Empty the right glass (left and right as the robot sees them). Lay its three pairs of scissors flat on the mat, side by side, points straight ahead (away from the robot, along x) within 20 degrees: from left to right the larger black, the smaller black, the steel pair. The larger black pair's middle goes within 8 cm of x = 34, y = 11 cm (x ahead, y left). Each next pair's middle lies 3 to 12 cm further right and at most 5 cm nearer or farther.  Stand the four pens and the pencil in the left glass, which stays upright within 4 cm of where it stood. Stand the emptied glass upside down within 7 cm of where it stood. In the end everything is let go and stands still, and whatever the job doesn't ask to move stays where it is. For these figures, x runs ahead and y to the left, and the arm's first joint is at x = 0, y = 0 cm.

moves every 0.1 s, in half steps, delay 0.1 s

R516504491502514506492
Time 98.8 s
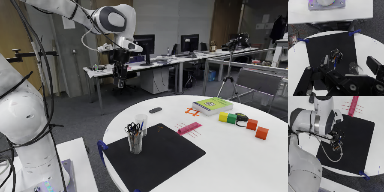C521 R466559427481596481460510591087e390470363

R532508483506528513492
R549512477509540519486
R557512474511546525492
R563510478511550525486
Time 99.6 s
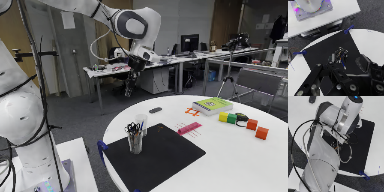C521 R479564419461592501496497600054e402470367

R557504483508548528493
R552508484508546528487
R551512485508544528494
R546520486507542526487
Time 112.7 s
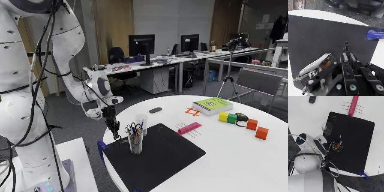C521 R458627425524594474439535571009e412472382

R476532497477498483491
R477530498477498483491
R477528501477498483492
R474530504476500481492
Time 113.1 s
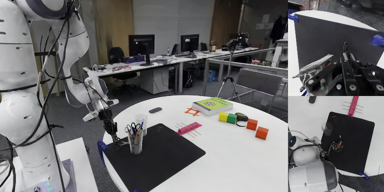C521 R457630425536585462442553563009e419475389

R474530504476500481492
R474530501475500480492
R476526500483500486492
R480524499489500494492
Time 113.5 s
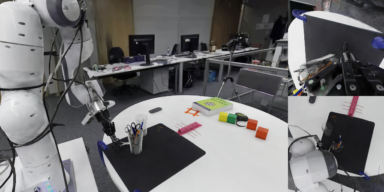C521 R456632426546575453449566555008e424479396

R483520496
R486516493
R485514492
R484512490
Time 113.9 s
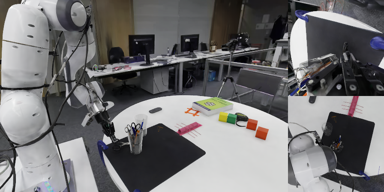C521 R456633426547574451450568554009e426481399

R484512490
R487510490
R489508491
R492506491
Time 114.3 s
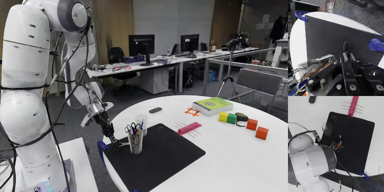C521 R454634426547574451449568554009e426481400

R495504494
R496502495
R497502497
hold
